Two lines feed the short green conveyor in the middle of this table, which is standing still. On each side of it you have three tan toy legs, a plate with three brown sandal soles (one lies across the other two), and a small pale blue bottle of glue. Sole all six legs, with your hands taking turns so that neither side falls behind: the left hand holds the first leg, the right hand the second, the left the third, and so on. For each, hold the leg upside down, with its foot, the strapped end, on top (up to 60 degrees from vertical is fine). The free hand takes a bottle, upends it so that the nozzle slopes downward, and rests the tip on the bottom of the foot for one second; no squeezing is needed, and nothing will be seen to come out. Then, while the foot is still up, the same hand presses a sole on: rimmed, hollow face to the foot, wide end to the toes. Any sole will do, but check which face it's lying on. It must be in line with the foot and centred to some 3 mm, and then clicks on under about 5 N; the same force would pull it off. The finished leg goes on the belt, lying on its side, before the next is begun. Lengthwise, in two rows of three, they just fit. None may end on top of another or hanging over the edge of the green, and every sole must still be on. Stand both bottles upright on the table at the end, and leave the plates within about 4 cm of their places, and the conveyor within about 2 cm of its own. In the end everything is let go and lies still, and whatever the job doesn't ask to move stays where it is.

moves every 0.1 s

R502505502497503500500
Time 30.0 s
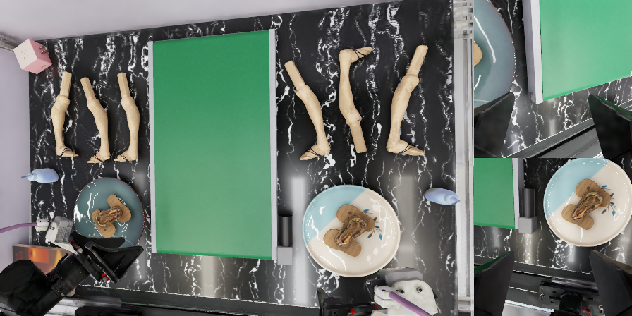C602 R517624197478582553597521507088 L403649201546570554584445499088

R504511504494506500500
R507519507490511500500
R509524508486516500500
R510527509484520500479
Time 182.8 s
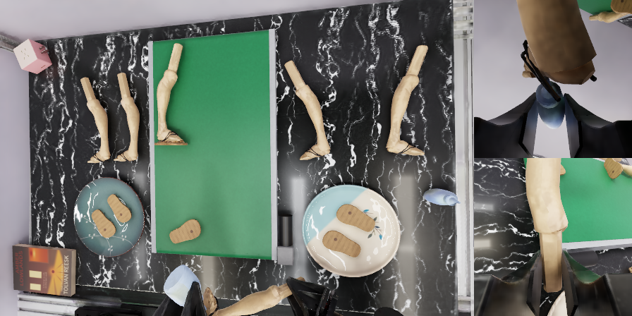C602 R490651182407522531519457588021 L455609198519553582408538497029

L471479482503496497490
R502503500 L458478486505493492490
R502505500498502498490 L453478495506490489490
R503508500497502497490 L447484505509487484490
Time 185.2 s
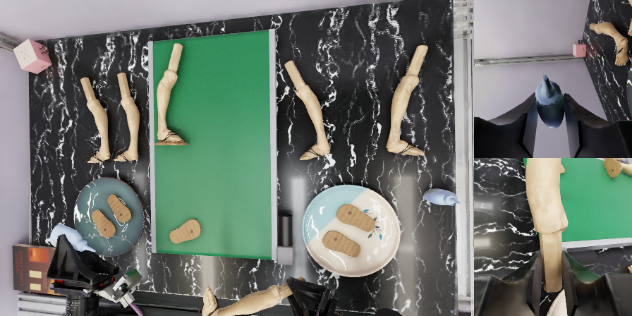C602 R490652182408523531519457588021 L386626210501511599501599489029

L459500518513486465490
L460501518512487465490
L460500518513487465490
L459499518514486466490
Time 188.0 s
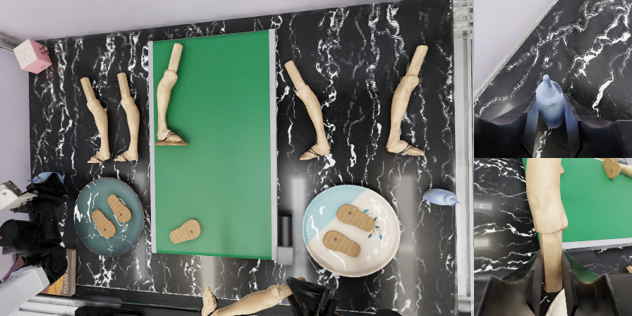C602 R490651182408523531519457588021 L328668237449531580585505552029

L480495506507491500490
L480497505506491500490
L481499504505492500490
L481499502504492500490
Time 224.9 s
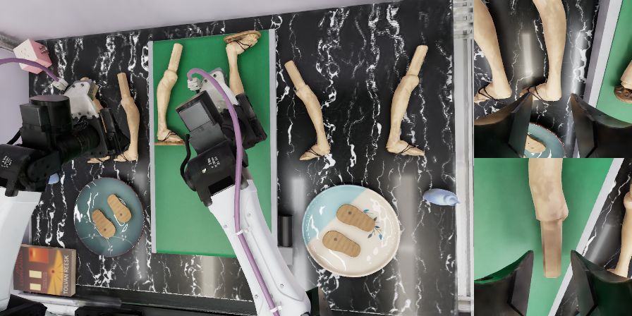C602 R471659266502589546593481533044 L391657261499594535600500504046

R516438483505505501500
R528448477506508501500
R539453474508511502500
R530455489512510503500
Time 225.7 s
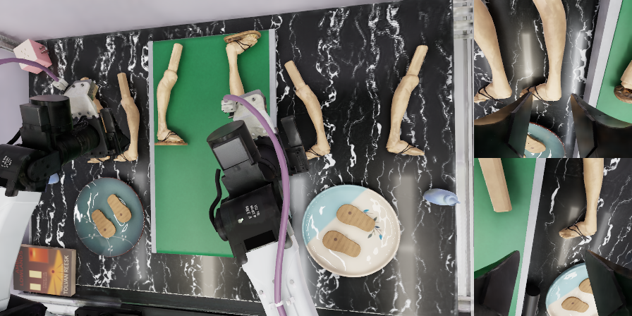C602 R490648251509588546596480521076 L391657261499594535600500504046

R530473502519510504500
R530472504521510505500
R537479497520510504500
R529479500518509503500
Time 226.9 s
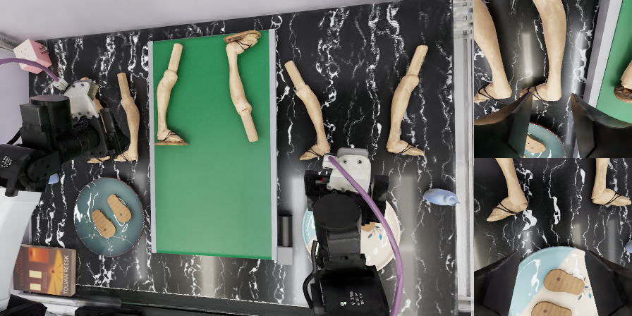C602 R523651236519573565598482493076 L391657261499594535600500504046

R529482501519503501500
R527484501521502501500
R531489494521502501500
R525487497519501501500
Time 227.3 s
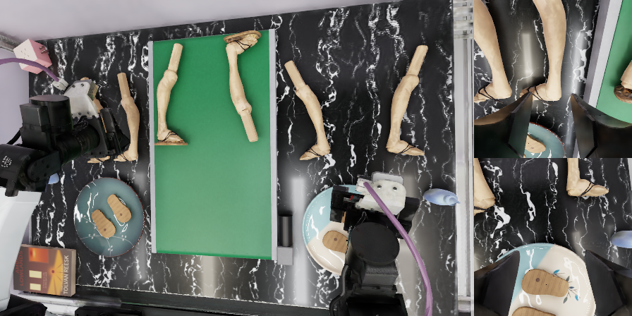C602 R532653232522568570598483486076 L391657261499594535600500504046

R525483500520501501500
R525483501522500501500
R530488494522500501500
R525486497520500501500
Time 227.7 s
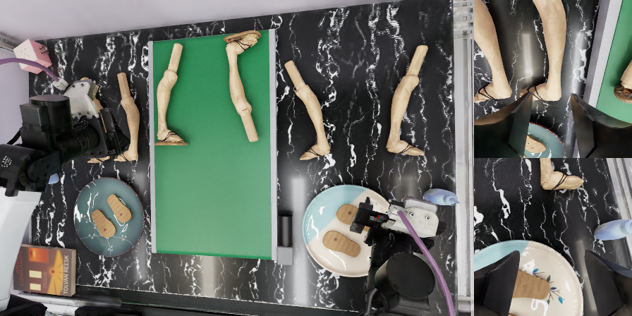C602 R544656225525560576597487478076 L391657261499594535600500504046

R524483500521499500500
R525482501523497500500
R530486495524497500500
R525484497521498499500
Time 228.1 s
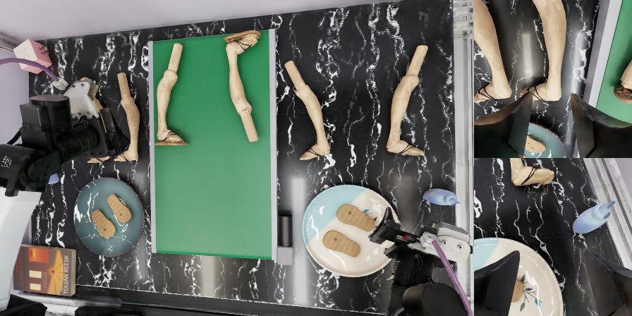C602 R552659220527553581596492473076 L391657261499594535600500504046

R521481501522496498500
R517477505522494497500
R520481502521495497500
R520484500518496497500
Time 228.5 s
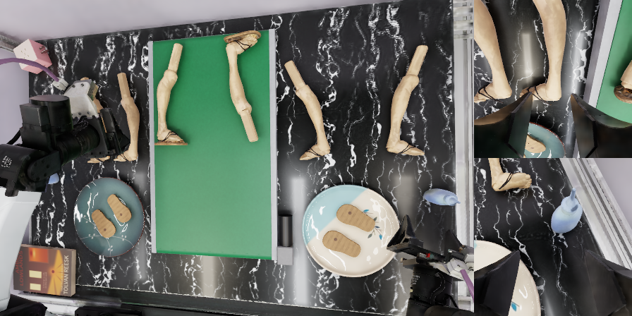C602 R561660215528543586595498470076 L391657261499594535600500504046

R513485504516494496500
R508485506515494496500
R506485507513494495500
R504487507512495495500
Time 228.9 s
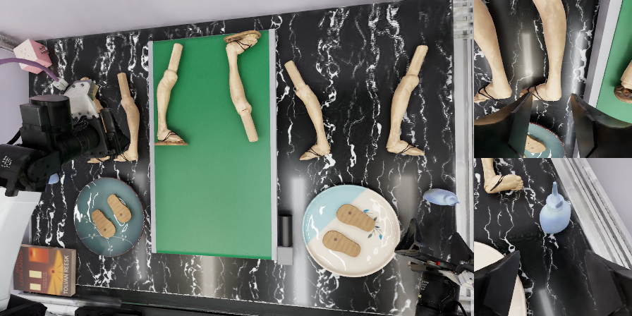C602 R565662213527536589595502470076 L391657261499594535600500504046

R504487506511495495500
R504488506510496495500
R504488505510496496500
R504488505509497495500
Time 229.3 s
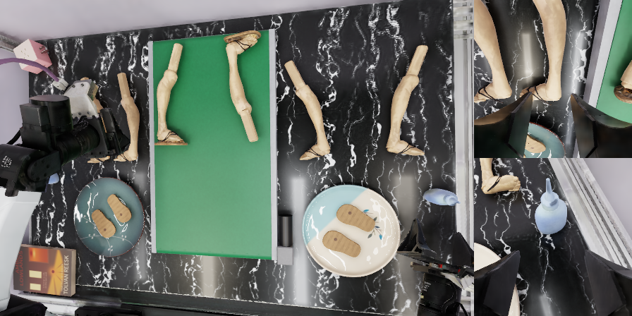C602 R567664213526533591596503471076 L391657261499594535600500504046

R502487505508497496500
R501485506507497496500
R500484507507497496500
R500485506506497496500
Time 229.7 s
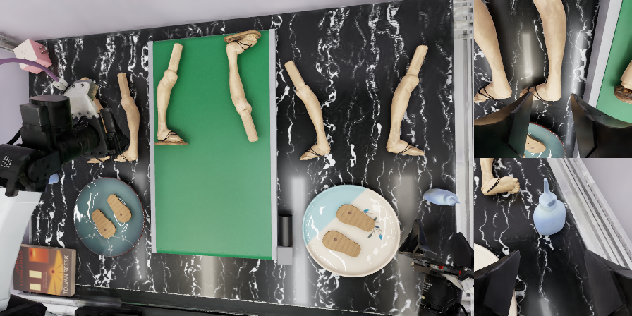C602 R567663213526531592596503472076 L391657261499594535600500504046

R500486506506498496500
R500488505505498497500
R500489504505498497500
R499493503503498498500
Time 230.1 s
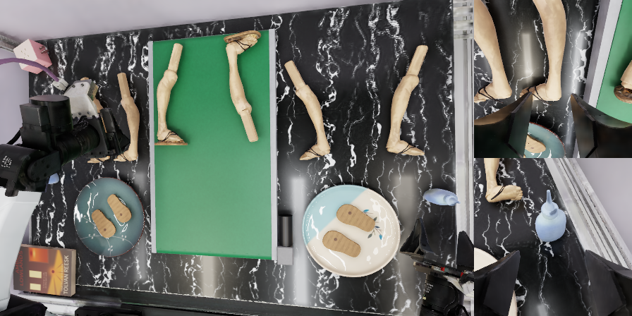C602 R567661214525526593596501474076 L391657261499594535600500504046

R499496501
hold
hold
hold
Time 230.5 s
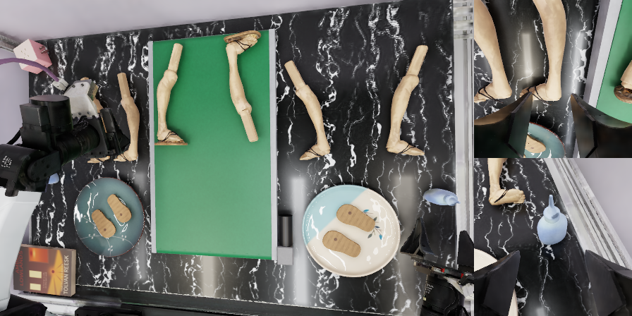C602 R567660215524525594597501475076 L391657261499594535600500504046

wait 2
R502508505 L501512504
R504515510 L502523508
R506519519500502500500 L502535509
R510513525 L502540507
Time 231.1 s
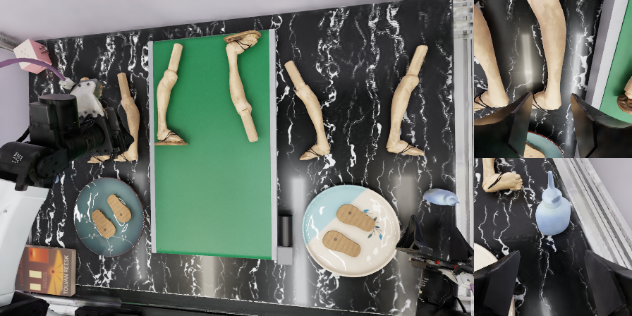C602 R567667215523530593597503475076 L392661262499593536600500504046

R513499531504502496500 L501537505500501500500
R515488527506503495500 L501523506
R514488524506503496500 L501514508
R511492521504503498500 L502511508
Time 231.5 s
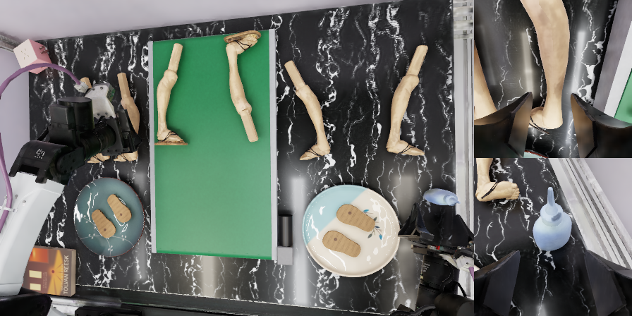C602 R569669221524528593597501475076 L392670262499594534600500504046

R509496521503502499500 L502512505
R509496520502502499500 L501513503
R507496516502502499500 L500511502
R507496515502502499500 L500508502
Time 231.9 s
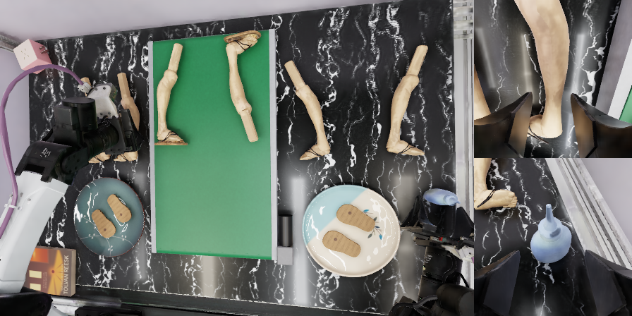C602 R570669225524527593597500475076 L392673263499593535600500504046

R506498514 L500506501
R507498516 L500505501
R506497516502502500500 L500505500
R506495514502502500500 L500504500
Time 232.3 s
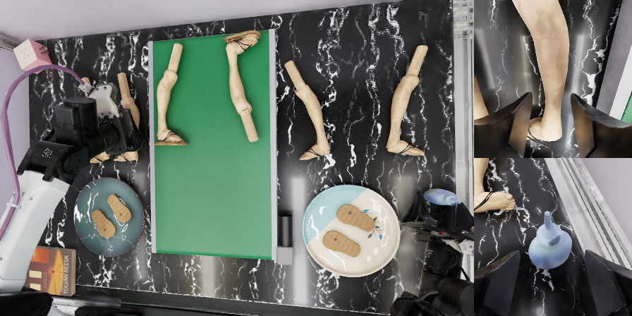C602 R571670227524527593597500475076 L392673263499593536600500504046

R505495511502502500500 L500503500
R504495508 L501501499
R503497507
R503497507
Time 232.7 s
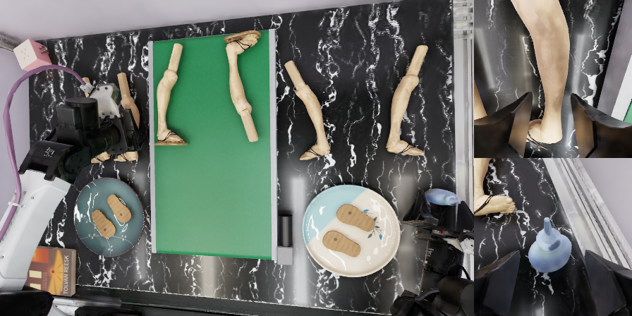C602 R571669228524527593597500475076 L392674263499593536600500503046

R503497507
R503497507
R502499504
hold
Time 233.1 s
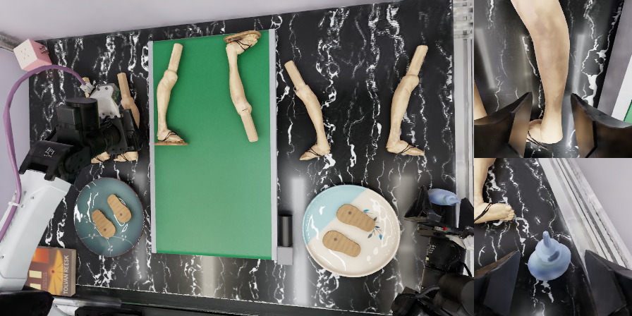C602 R572668230526526593596501473076 L392674263499593535600500503046

hold
hold
hold
hold
R499500500500500500460 L500499500500500500460
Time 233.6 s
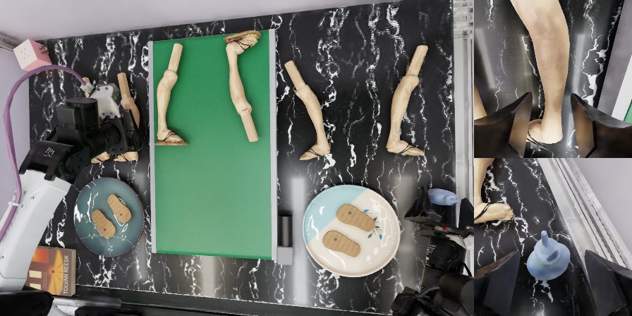C602 R572669230526526593596501473071 L392674263499594535600500503041

R499500500500500500460 L500499500500500500460
R499500500500500500460 L500499500500500500465
R500500500500500500460 L499499501500500501480
R500500499500500500460 L499499500500500501480
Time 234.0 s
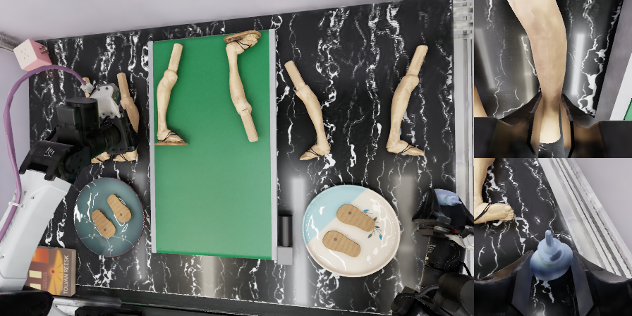C602 R572669230526526593596501473043 L392674263499594535600500503020

R500500499500500500460 L499499500500500501480
R500487499 L499487500
R500475499 L499474500
R493456497499498494490 L502456497497495496490
R486441495498497487490 L506439496495491493490
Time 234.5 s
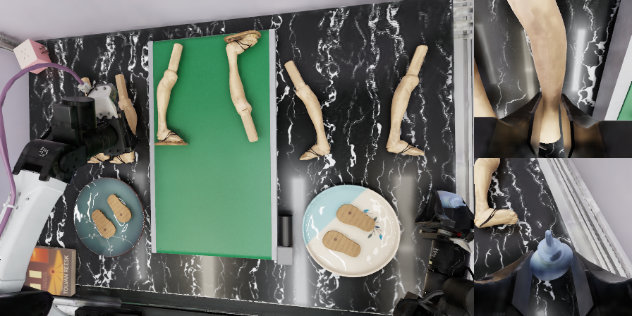C602 R571661229526525593596499473043 L392669262499594533600500503020

R474445491496495481490 L514436489493486488490
R465461486492494477490 L519447475488482485490
R463483480488495476490 L522466459482481484490
R463498475485497476490 L525474453480480483490
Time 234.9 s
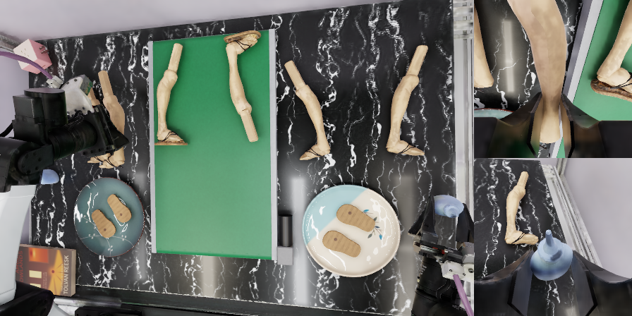C602 R560642229523517596596478481043 L397653259506596528598489517020

R476506477486500481490 L522480463485484486490
R478501478488500479490 L524477466487483486490
R478499477488501478490 L527469468489482485490
R481501479489501481490 L525468472492485487490
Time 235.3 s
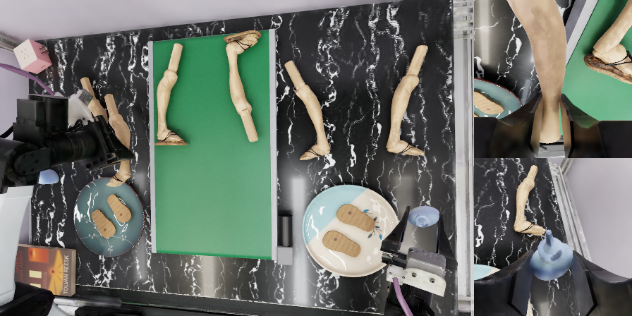C602 R551639225523520595591462486043 L400652251513598515593483533020

R478497479490500479490 L530463468492484486490
R480498478490501477490 L534460465492484485490
R483503480490501480490 L531465469492486487490
R479499480490501478490 L534464469492485485490
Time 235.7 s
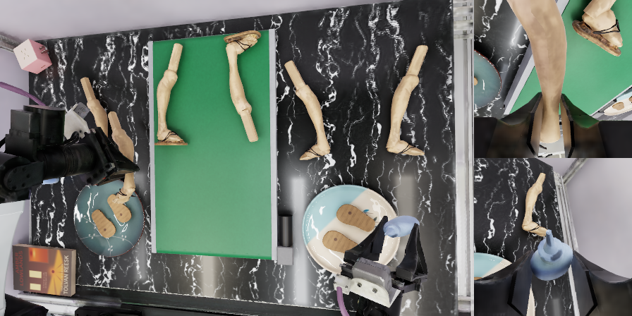C602 R539634222520518596583445493043 L407646244521597510585477547020

R482498479490503476490 L537465470491484485490
R485500482490503479490 L532470473491486486490
R482494482492502477490 L537466475491485485490
R484488483493504476490 L540464475490484484490
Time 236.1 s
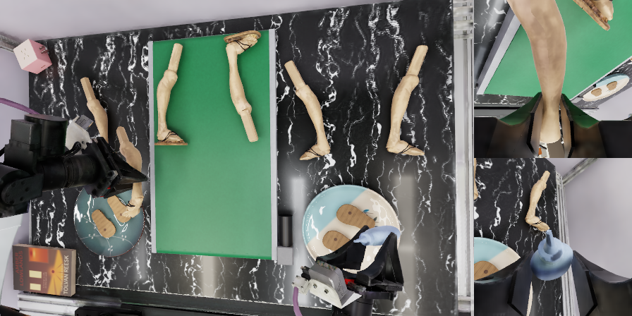C602 R529633217521522595570429501043 L416640238531595505574472561020

R487487486494504479490 L534469477491486486490
R482480487495502478490 L539466477490485485490
R484478487496504476490 L543465479490484484490
R487483489496504479490 L538468483491486486490
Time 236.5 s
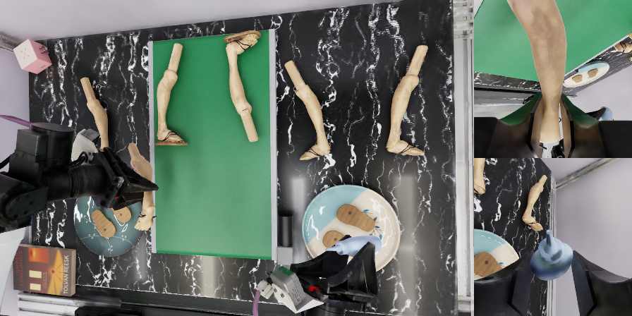C602 R521629214522521595558419505043 L424636233539592501564472571020

R481483489495503477490 L541467486491485485490
R482482489495504476490 L544466489491484484490
R486484490495504479490 L536469492493486485490
R480481490495502478490 L536468491494488486490
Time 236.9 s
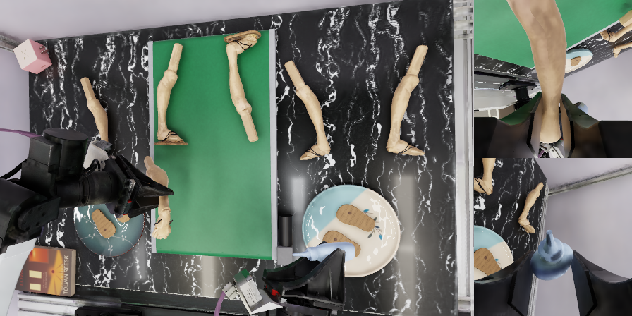C602 R510625212521521595539409511043 L435632231549587499550473582020

R481481490495503476490 L534468492494489487490
R485484491495504478490 L528471494496491489490
R480484491495502476490 L521474494498494491490
R481483491495503475490 L514476494499497493490
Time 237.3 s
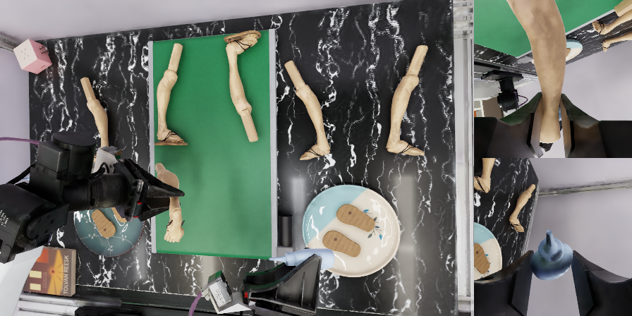C602 R501621210523521595522404516043 L441630231553585499542475587020

R484484492496503478490 L509478495500498494490
R479483493495501476490 L507479494501499494490
R479482492494502474490 L507479494501500494490
R484484493495502477490 L507479494501500494490
